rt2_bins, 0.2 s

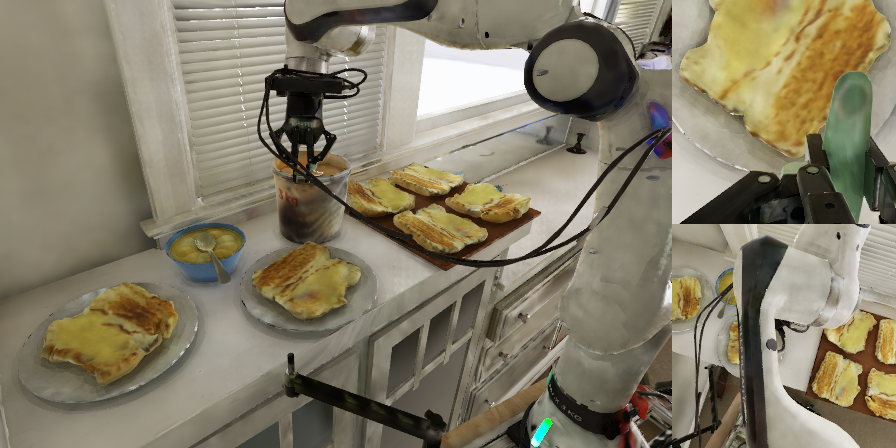R 493 299 198, -34 22 -92, 51 86 2, 21. Camera -224 604 543, 76 -41 -50, -46 -89 2

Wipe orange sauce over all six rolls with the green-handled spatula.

0 128 127 128 128 128 128 255
